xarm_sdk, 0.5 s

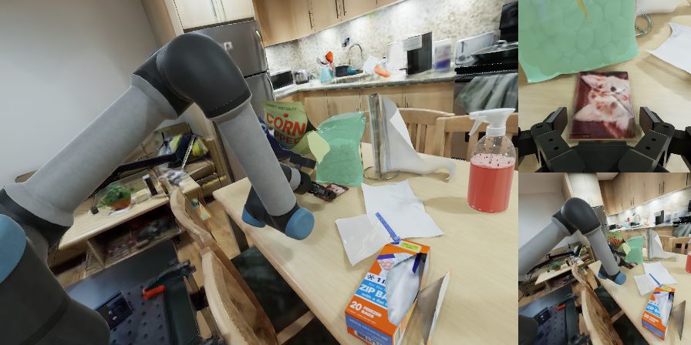R 703 233 19, 76 5 -65, 7 -100 0, 82. Camera 230 -385 460, 36 85 -38, 85 -46 -24
arm.set_servo_cartesian([702.8, 233.4, 19.2, 179.7, -49.8, 4.1])
arm.set_gripper_position(817)

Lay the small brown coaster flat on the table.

arm.set_servo_cartesian([703.1, 232.6, 21.2, 179.7, -49.8, 4.0])
arm.set_gripper_position(311)
